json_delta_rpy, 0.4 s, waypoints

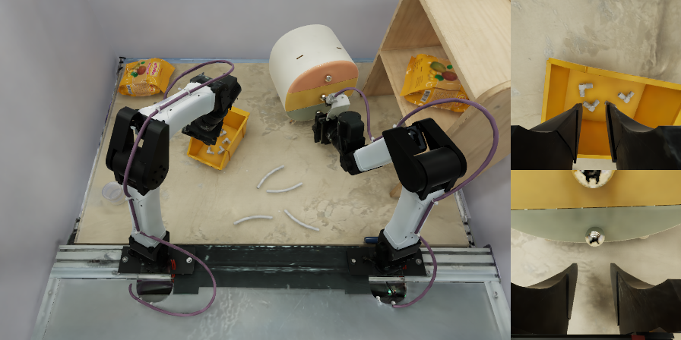R 426 -168 44, 89 26 -37, 27 -96 -1, 43. L 356 190 82, 22 45 -87, 97 -22 13, 33. Camera -168 31 879, 46 1 -89, 1 -100 -1

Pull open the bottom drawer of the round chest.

{"right": {"position": {"x": 14.2, "y": 2.8, "z": 19.9}, "rotation": {"roll": 0.4, "pitch": -4.3, "yaw": 0.6}, "grip": 0.47}, "left": {"position": {"x": 0.1, "y": 4.9, "z": 2.5}, "rotation": {"roll": 1.1, "pitch": 0.2, "yaw": 0.4}, "grip": 0.36}}
